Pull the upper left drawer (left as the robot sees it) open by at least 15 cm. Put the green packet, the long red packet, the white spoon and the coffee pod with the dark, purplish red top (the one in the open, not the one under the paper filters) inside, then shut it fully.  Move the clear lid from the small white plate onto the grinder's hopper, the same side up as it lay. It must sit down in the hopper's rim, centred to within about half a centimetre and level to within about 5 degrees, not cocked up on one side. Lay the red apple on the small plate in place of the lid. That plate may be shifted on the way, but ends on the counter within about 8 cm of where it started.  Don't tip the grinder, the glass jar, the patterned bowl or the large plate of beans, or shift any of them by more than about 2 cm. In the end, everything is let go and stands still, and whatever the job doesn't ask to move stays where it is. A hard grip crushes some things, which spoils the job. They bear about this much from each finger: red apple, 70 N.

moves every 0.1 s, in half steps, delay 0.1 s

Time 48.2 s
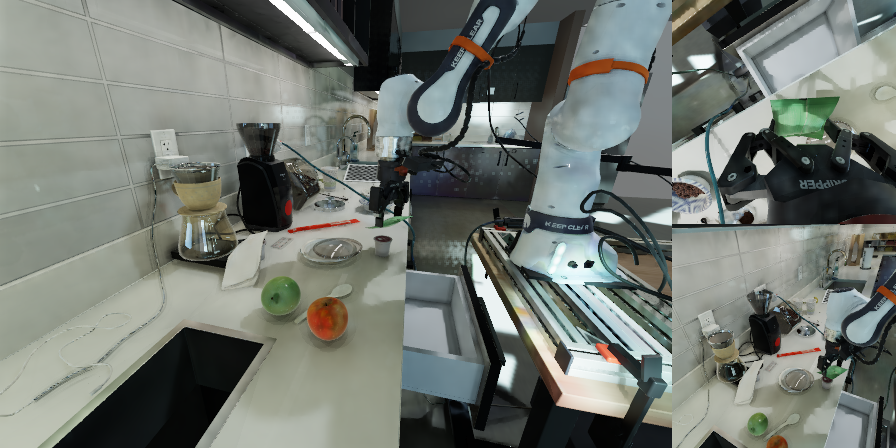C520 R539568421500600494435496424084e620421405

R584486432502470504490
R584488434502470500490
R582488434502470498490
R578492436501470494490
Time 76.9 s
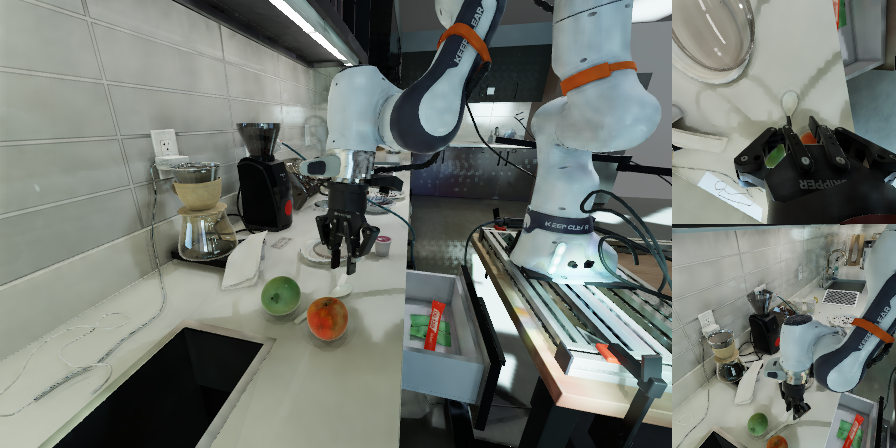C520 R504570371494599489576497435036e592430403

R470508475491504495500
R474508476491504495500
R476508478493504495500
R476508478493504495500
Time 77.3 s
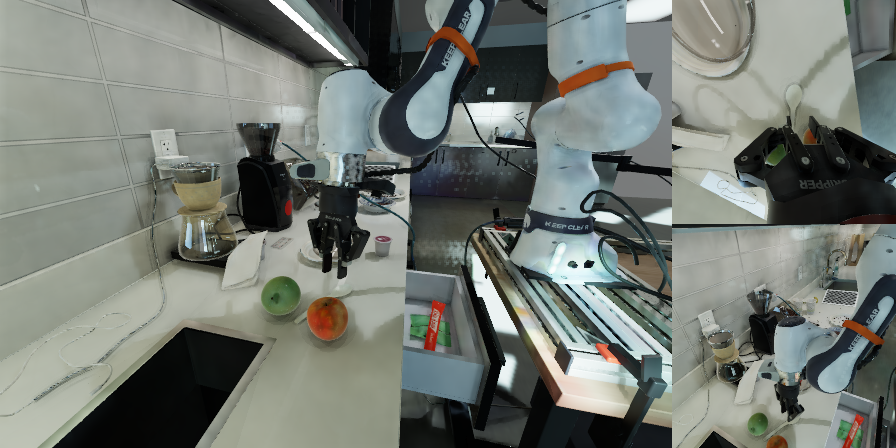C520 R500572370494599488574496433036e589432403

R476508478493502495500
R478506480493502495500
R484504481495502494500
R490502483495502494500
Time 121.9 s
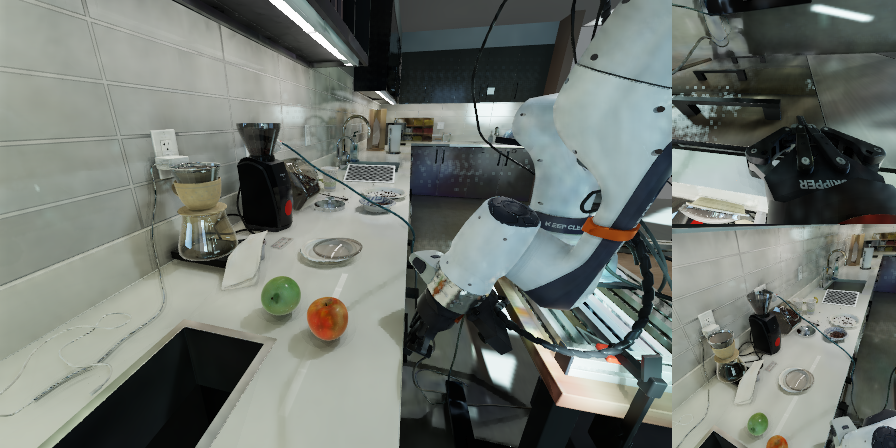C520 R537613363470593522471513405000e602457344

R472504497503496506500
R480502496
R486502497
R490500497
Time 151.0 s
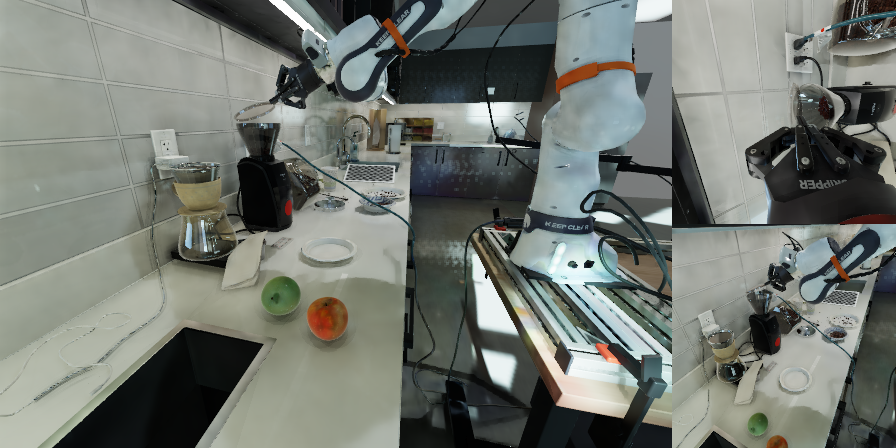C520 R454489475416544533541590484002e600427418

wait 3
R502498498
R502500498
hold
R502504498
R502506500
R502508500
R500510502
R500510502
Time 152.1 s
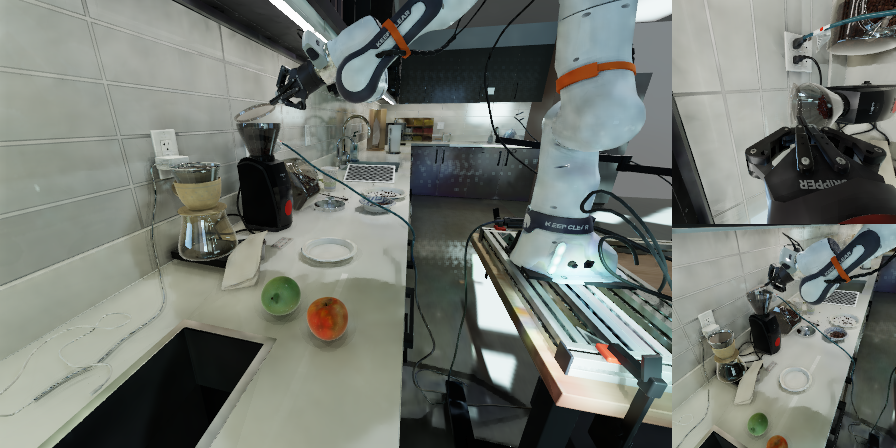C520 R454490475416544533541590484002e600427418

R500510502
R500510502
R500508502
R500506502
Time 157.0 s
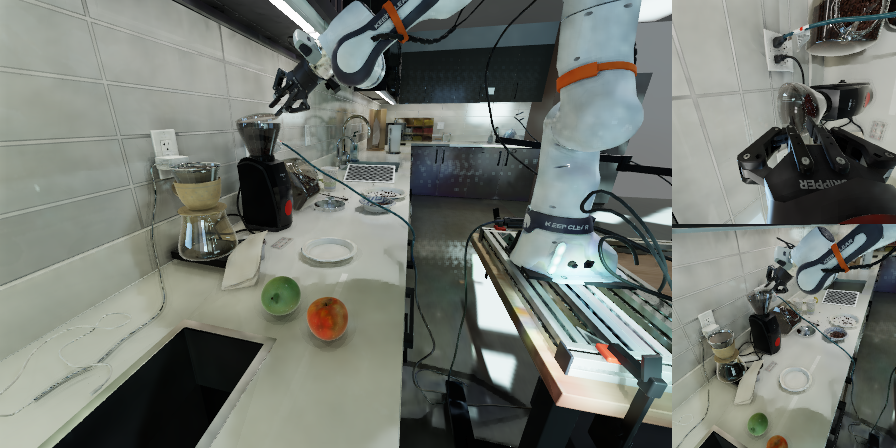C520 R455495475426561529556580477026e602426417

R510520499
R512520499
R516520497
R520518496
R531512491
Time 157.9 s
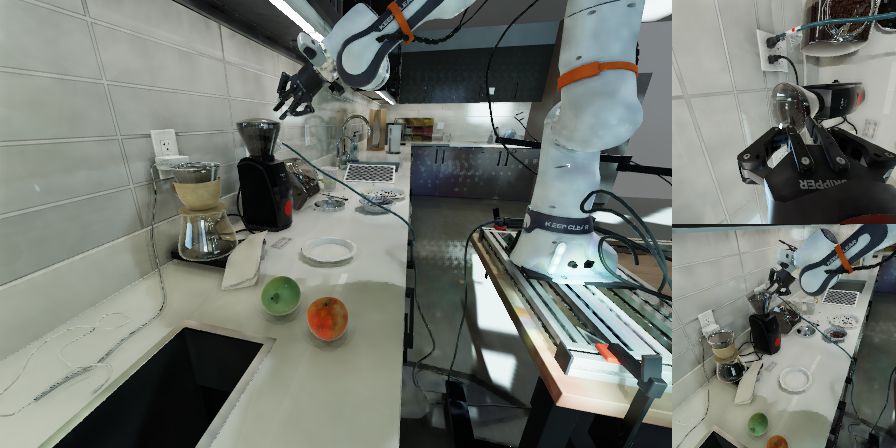C520 R459497473427562529557578477028e604425416

R533498491500498496540
R533500491500500496540
R531502491499500494540
R533504491499500492530
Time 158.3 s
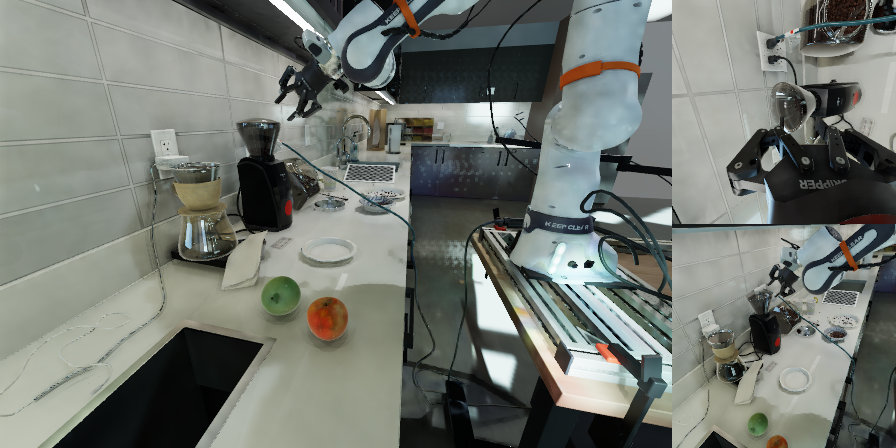C520 R462496472427562529557579477067e607424415

R527504491499500492521
R524506494499500494511
R518508496
R516510499
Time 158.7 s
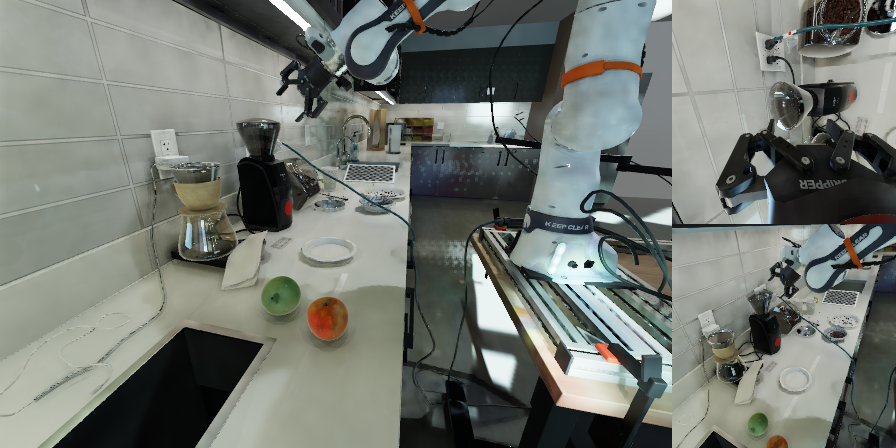C520 R464495471428563528558578477088e609423414

R514510499
R512510499
R510506499
R508504501
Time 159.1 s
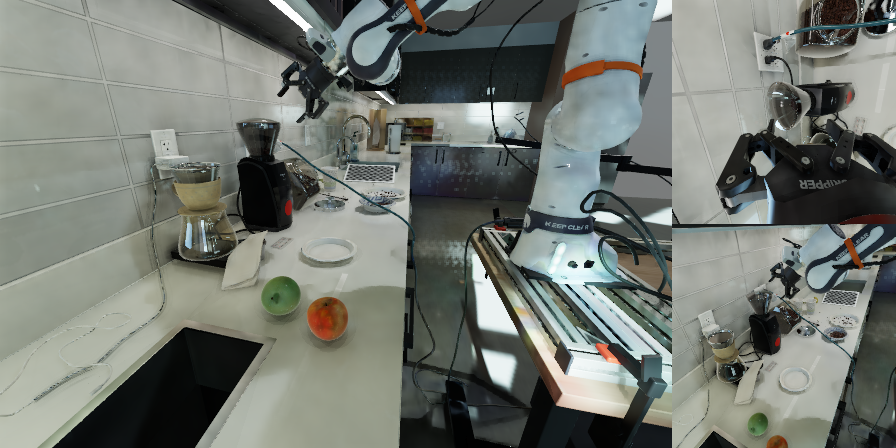C520 R465496471428564528560577477088e610423414

R504500500
hold
hold
hold
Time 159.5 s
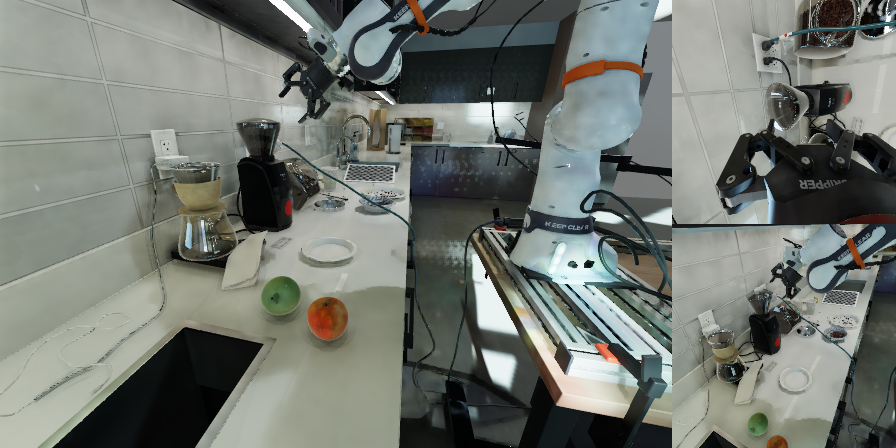C520 R466496471429564528560577477088e610423414

hold
hold
R495510486496498498500e496502500
R483534447489498493500e486504497
R470568388479496486500e473506494
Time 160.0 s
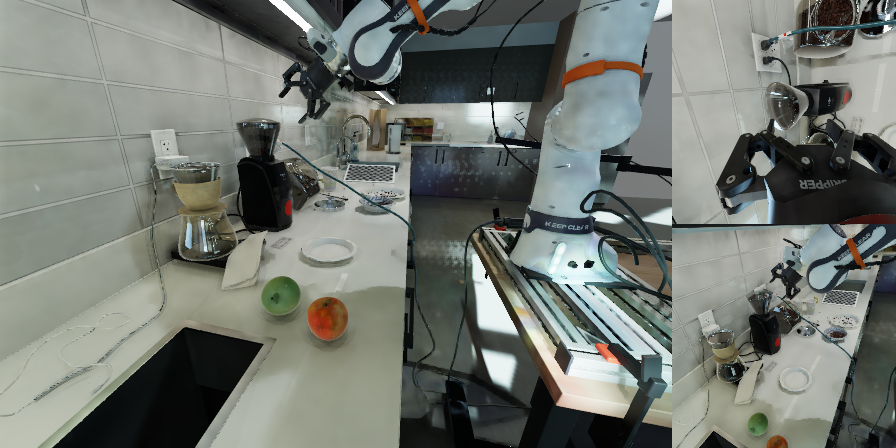C520 R466497469430566527561575475088e610423413

R457606319468494479500e457512488
R455642255459492470500e440518481
R465612314470494477500e447516487
R479626291467496469500e438520480
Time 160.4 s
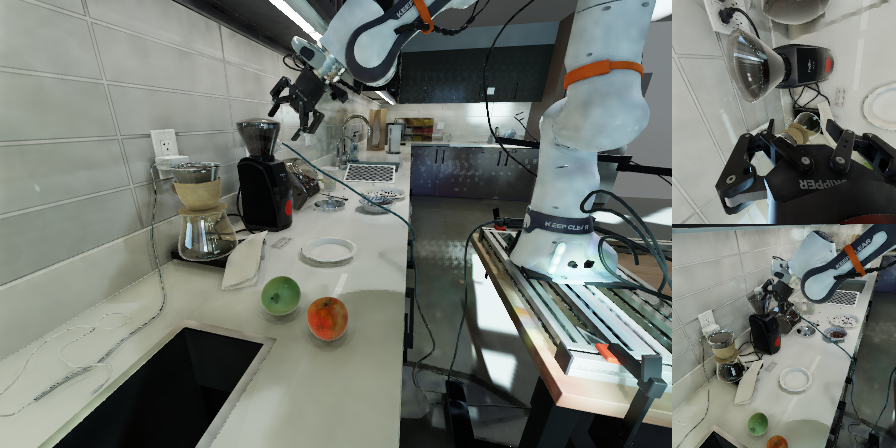C520 R463514438439578512572561466088e606424411

R502642263466500459500e431524468
R499608313475502468500e441522473
R517622275476502462500e434528458
R550636256480504454500e433532446
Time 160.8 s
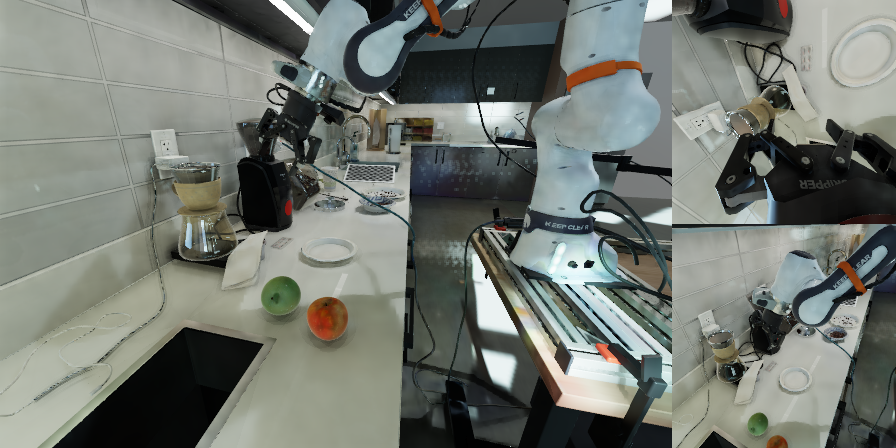C520 R467532405456590500582540459088e600426406

R537606318487504463500e444528455
R560612300490506461500e443532443
R584614305496508456500e446534435
R610618301502508454500e451536426
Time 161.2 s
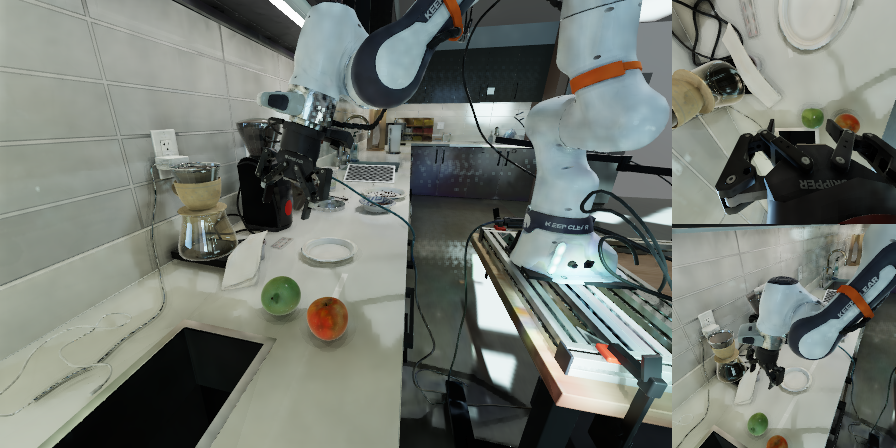C520 R481549374478597495588517455088e595429398

R613608315506506457500e457538422
R595588355509506467500e463534431
R558560408508504479500e471528448
R516536456505504489500e477522468
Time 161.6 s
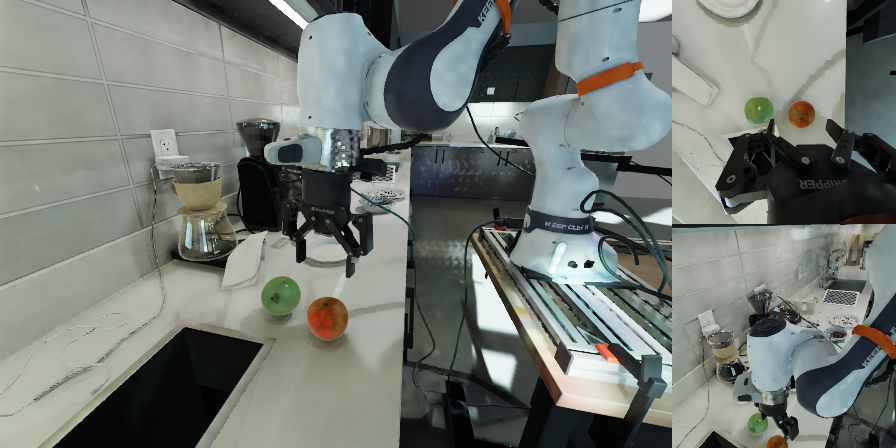C520 R501563348499600499588501453088e592432390

R489518487
R478510498
R478506496
R481508492
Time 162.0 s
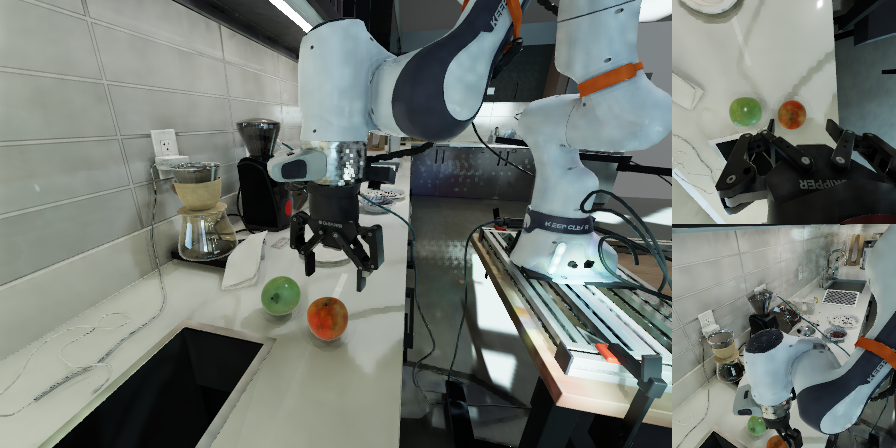C520 R501564348500600500588500452088e590433388

R487510489
R491510489
R495506492
R498502496
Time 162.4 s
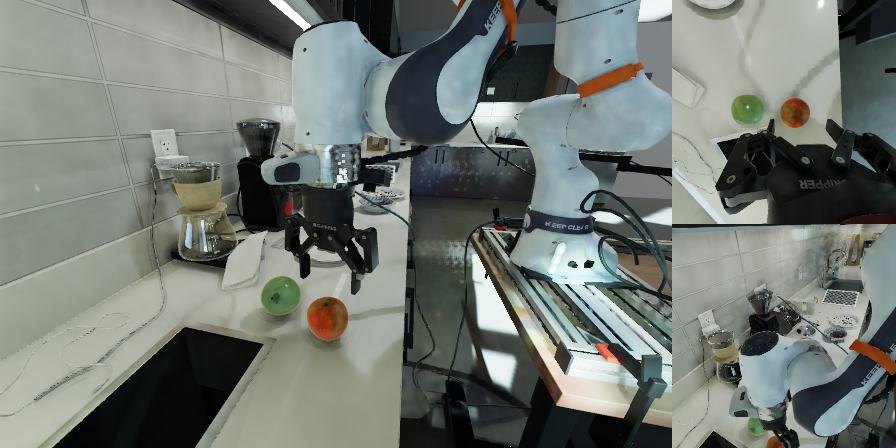C520 R499566346500600501588500452088e589434387

hold
R502496502
R504496500
R504496500
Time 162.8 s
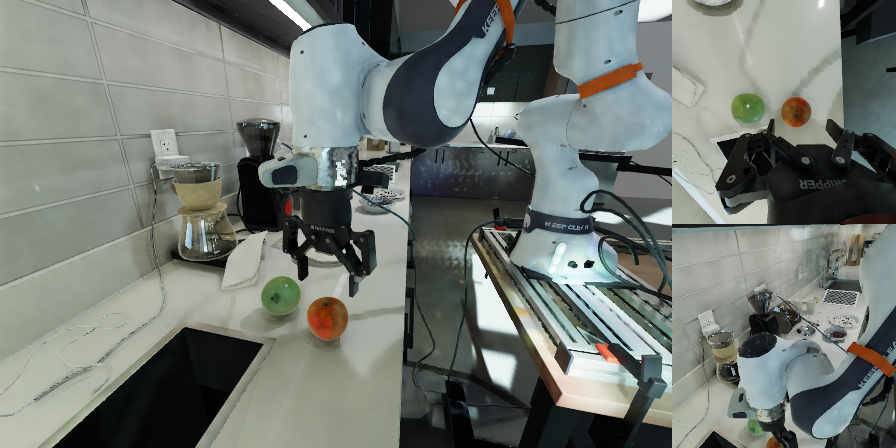C520 R499566346500600501588500452088e588434387

R504496500
R504496500
R504496502
R504496502
R504496502
R504496502
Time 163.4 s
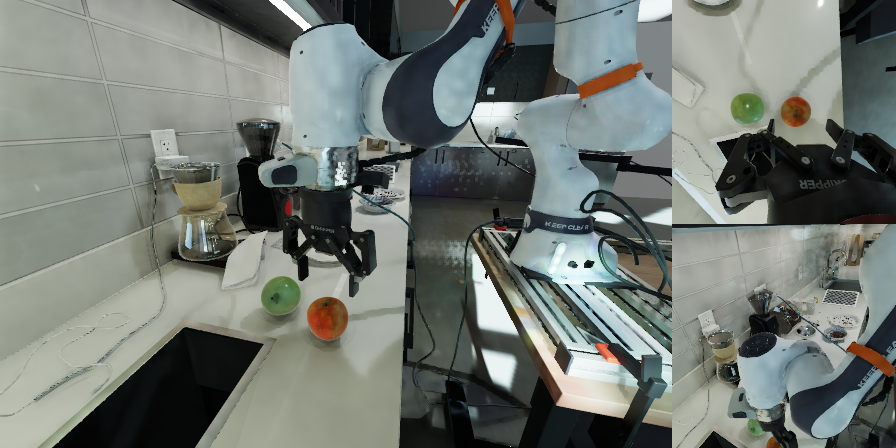C520 R499566346500600500588500452088e589434387

R504496502
R504498502
R504498502
R504500502
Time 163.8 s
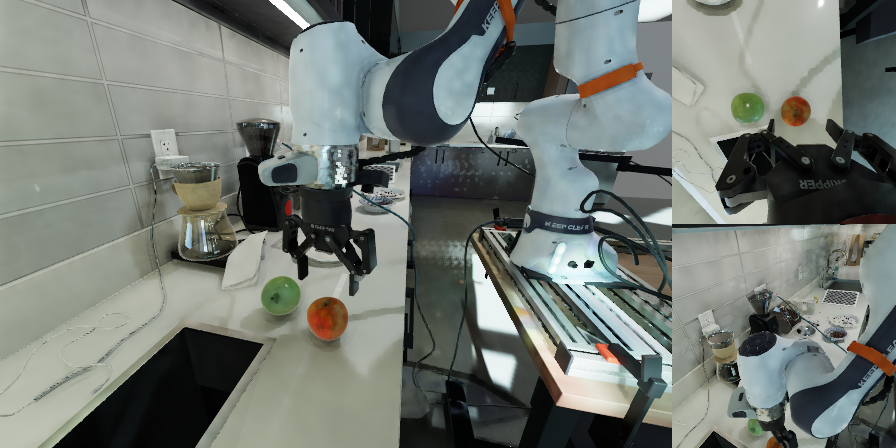C520 R499565346500600500588500452088e589434387

R504502502
hold
hold
hold
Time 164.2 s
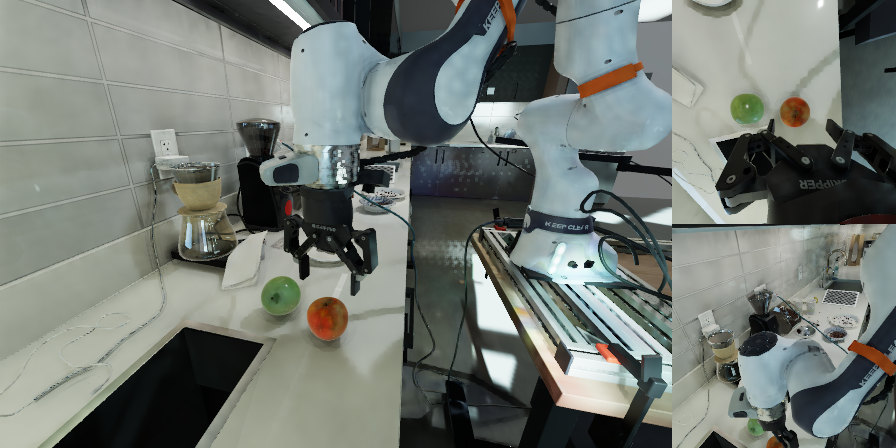C520 R500565347501600500588500452088e589434387

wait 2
R496526498
R494554499
R490580497
R484602496
R484590496
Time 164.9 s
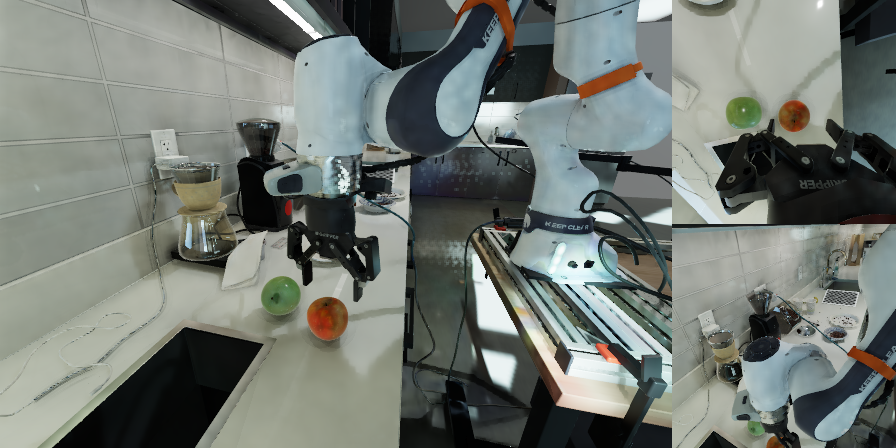C520 R500572347501600500588499452088e587436386

R486572495
R484546496
R483528494
R481518494
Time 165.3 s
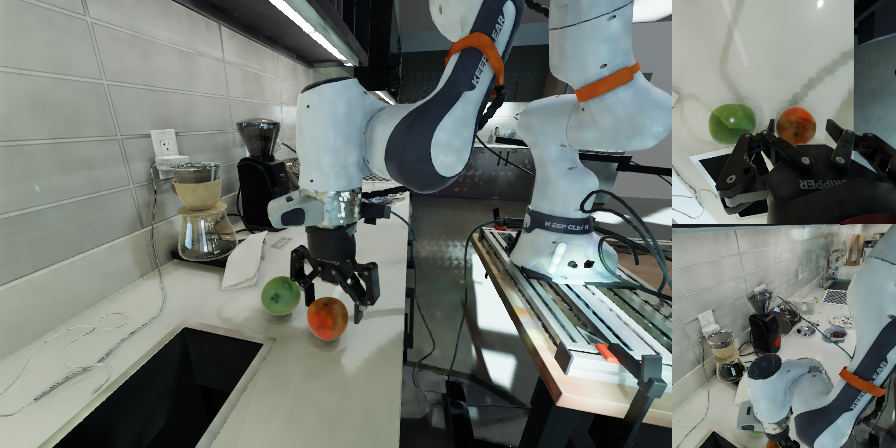C520 R501579347501600501588499452088e583439384

R481516494
R483518494498500502460
R483518494498500502460
R483518494498500502460
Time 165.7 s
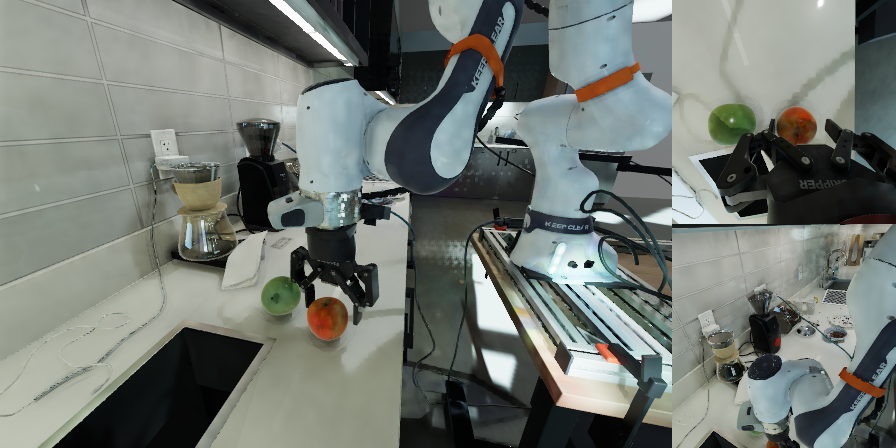C520 R501579347501600501588499452075e583439384

R484518496500500502460
R484518496500500502460
R484518496500500502460
R484518496500500502460
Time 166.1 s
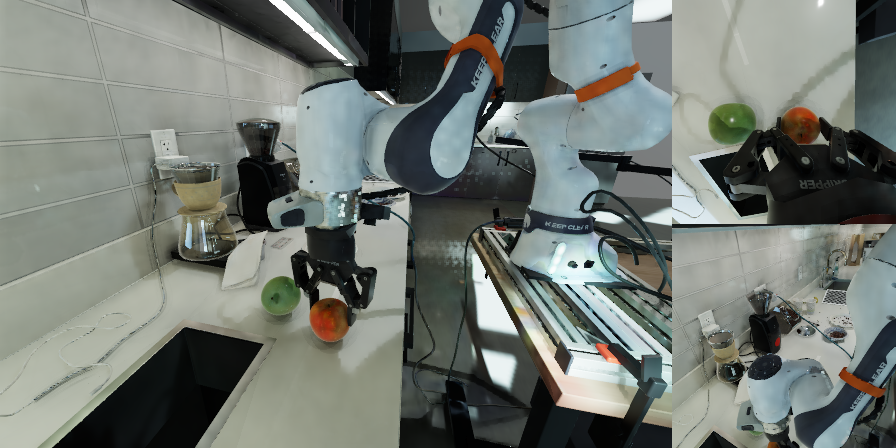C520 R501579347501600500588499452067e583439384

R484518496
R484518496
R486518495
R486518495
R486514495
R486510495
R486484495
R486458495
R488432497
R494410501
R502422504
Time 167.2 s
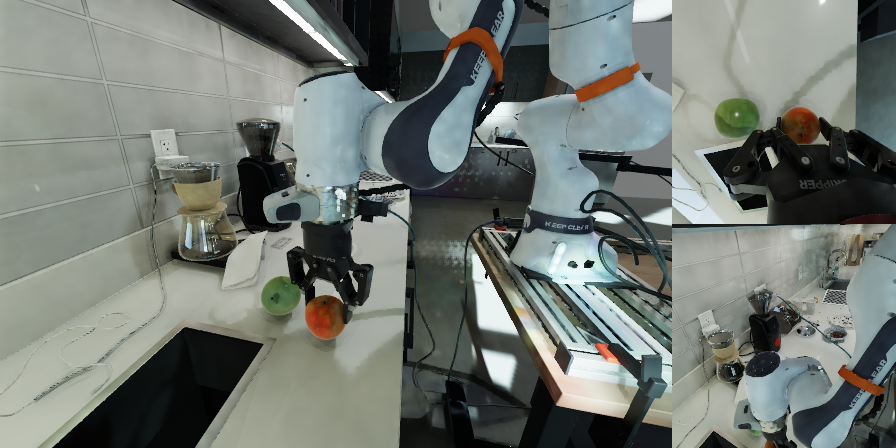C520 R498575346500600500588500452067e584438385

R507440505
R509464507
R511480507
R511488507
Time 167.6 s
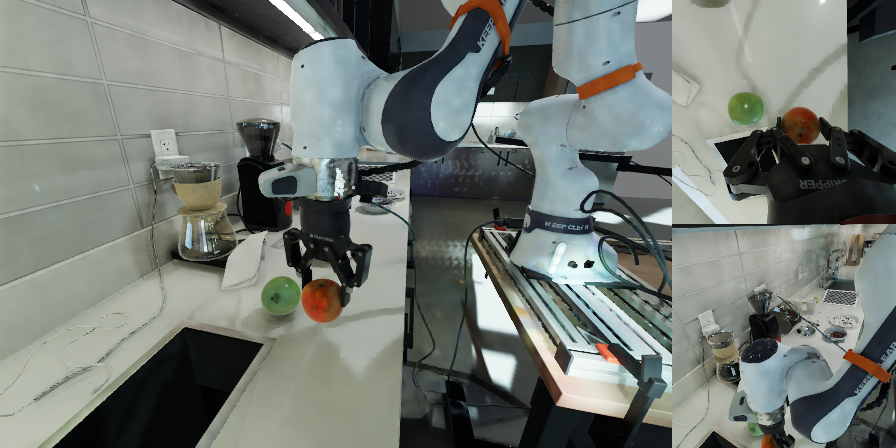C520 R498569346499600499588500452067e587436386

R511488507
R509488507
R505488506
R502490504
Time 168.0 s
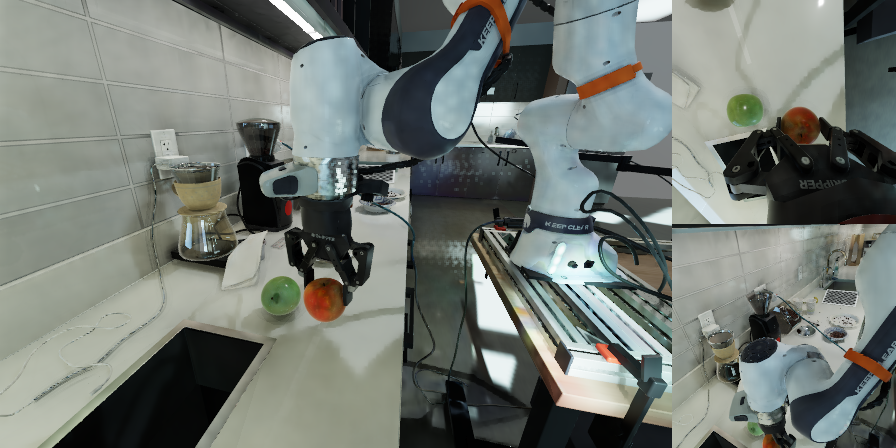C520 R499568346500600500588500452067e587435386

R502494504
R502498504
hold
hold
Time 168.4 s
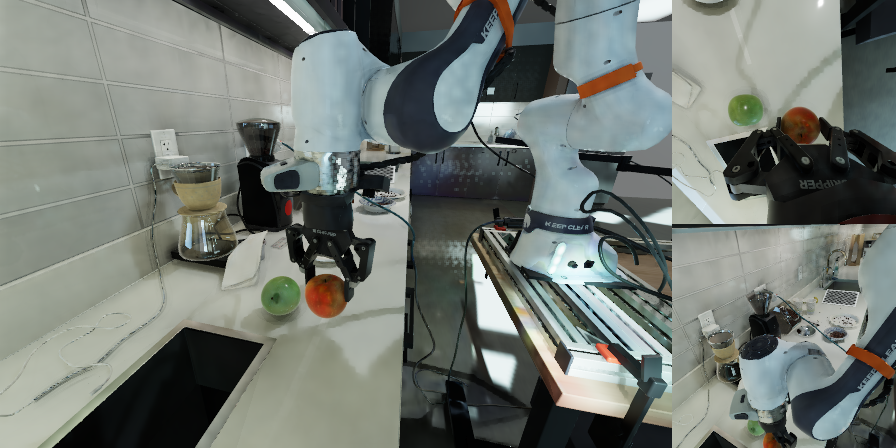C520 R500567347501600500588500452067e588435387

R496502502
R496502500
R496502500
hold
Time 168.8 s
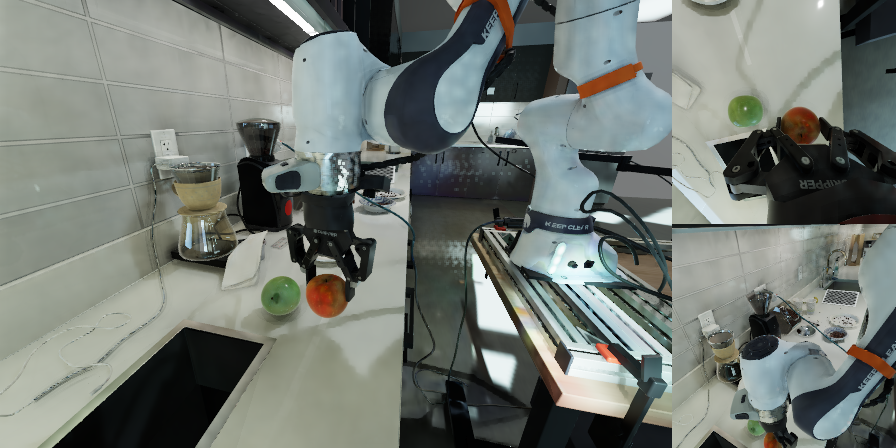C520 R500567347501600501588500452067e588434387

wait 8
R497476516
R497450532
R497448553
R502454568
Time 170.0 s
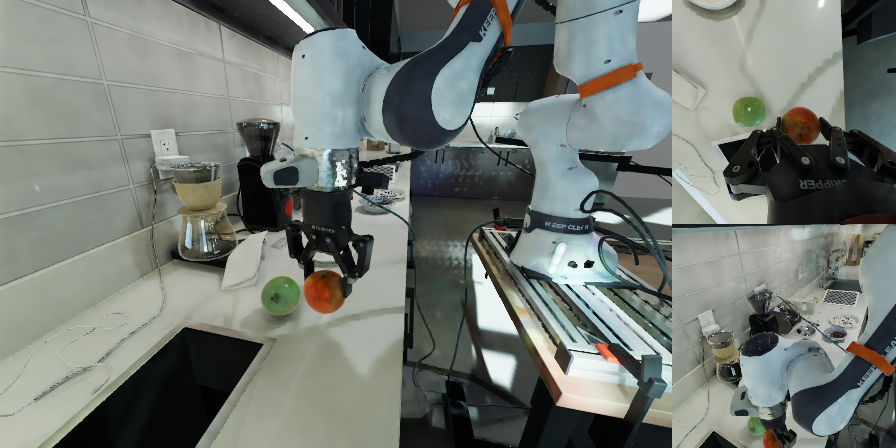C520 R497563351499600501587501451067e590433389

R510470583
R517484593500494496490
R519492597500494496490
R517494595498494496490
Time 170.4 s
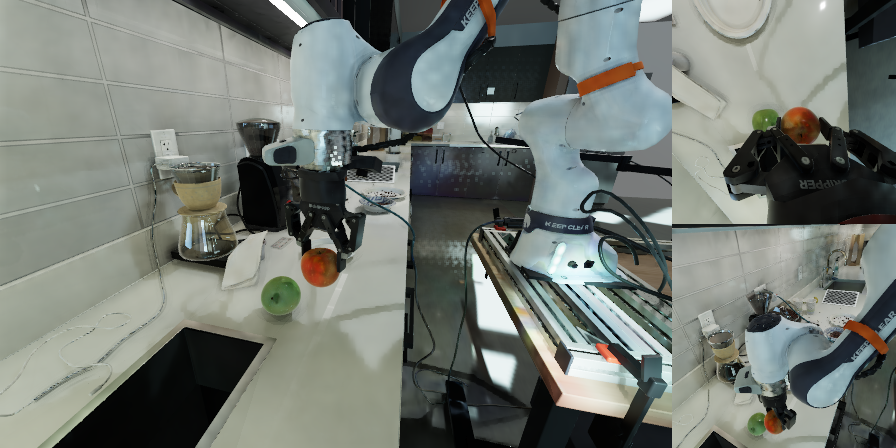C520 R497561363499600501587501450067e592431392

R516492591498494498490
R514492589496494498490
R512492585496494500490
R512492585496494500490
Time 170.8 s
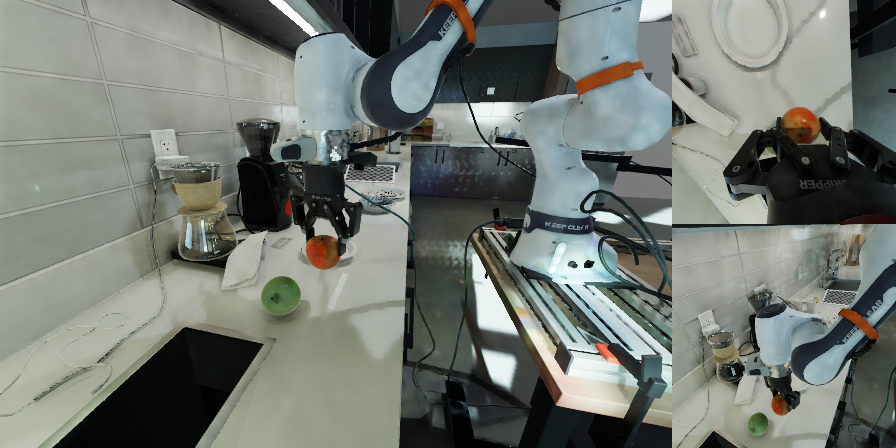C520 R497562378501600502587501451067e593430396

R510492583494496501490
R510492583494496501490
R508492582494496503490
R508492582494496503490
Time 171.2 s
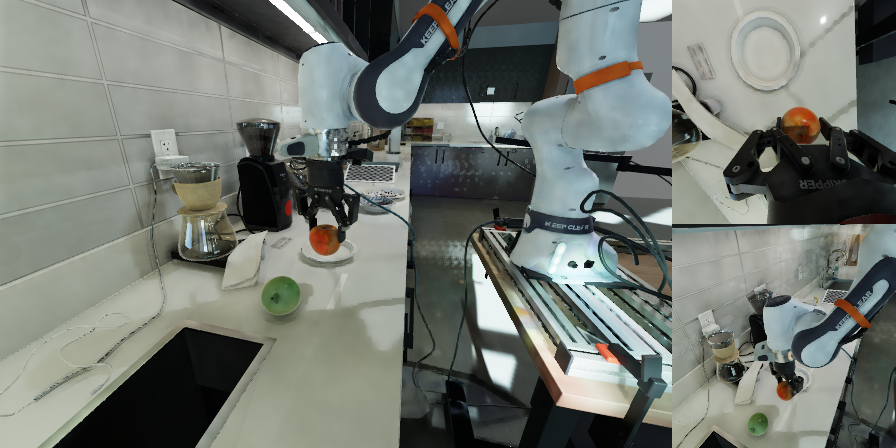C520 R497561392501600503587501451067e594429400

R507492580494494503490
R505492580494494501490
R505492580494496503490
R503494580492496503490
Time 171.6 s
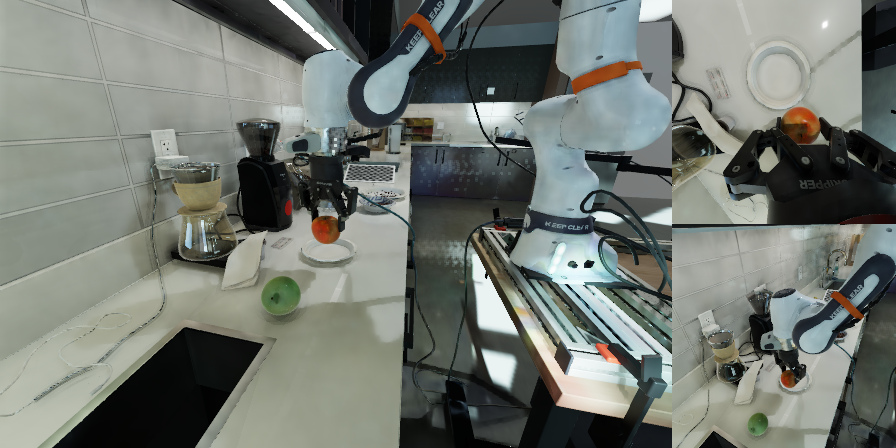C520 R497561406501600503587501451067e594429403

R505494572492496503490
R504496566494496503490
R501512558494496503490
R501530554494496503490
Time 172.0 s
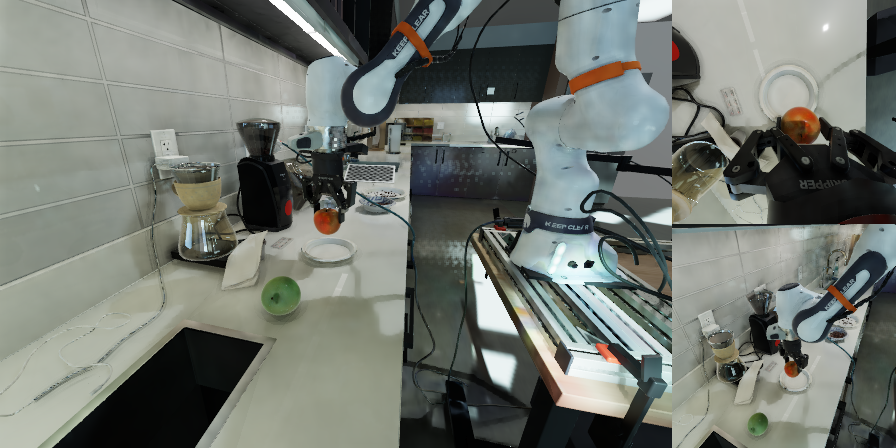C520 R498561420501600503587500451067e593429406

R499554534494496503490
R497572516494496501490
R494564503496496500490
R491562495496494500490
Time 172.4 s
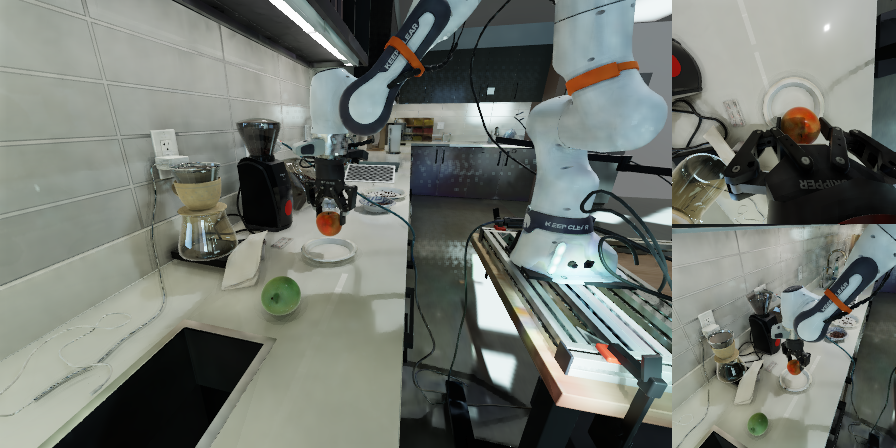C520 R499568424501600502587500451067e591430407

R487552493496496502490
R485544491494496503490
R485538491494496503490
R485534493494496503490
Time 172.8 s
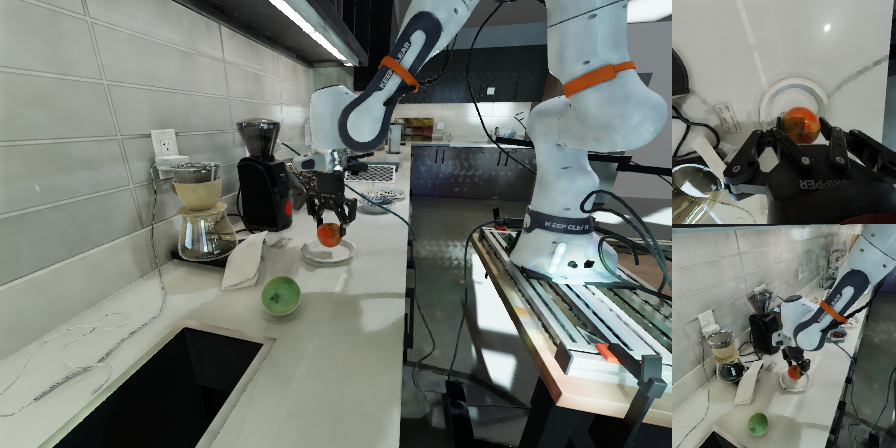C520 R499575424501600502587500451067e586433407

R486528495496496502490
R487526495496496502490
R489524495496496502490
R489520495496496502490
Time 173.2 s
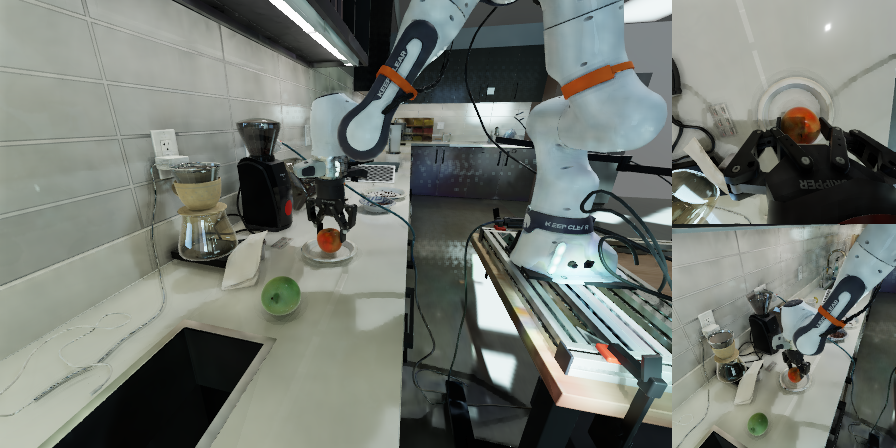C520 R499578424501600502587500451067e584434407

R491518495494496503490
R491516495494496503490
R491514495494498503490
R491514495496498502522
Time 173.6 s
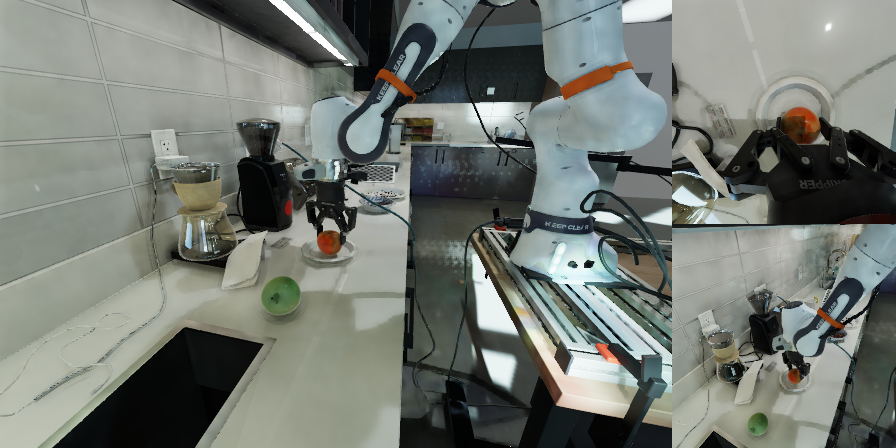C520 R499579424501600502587500451067e583435407

R491514495496496502522
R491514495496496502522
R493514495496496500515
R493514495496498500505
